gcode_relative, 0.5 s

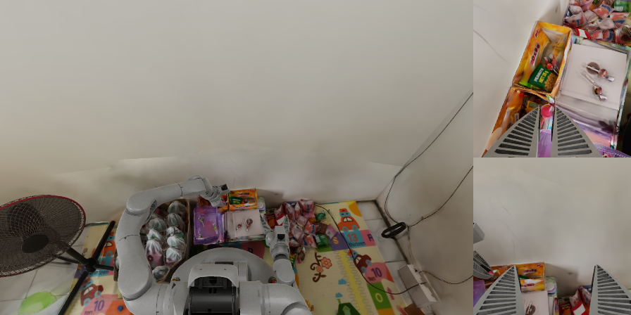R 409 -247 551, 93 -1 -36, -1 -100 1, 119. L 597 19 365, 27 -25 -93, -91 -38 -16, 20. Camera -125 -64 1653, 64 0 -77, 0 -100 0

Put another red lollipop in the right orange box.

T2 G91 G1 X51.4 Y-51.9 Z0.8 A-5.1 B-7.6 C0.2 S8.5
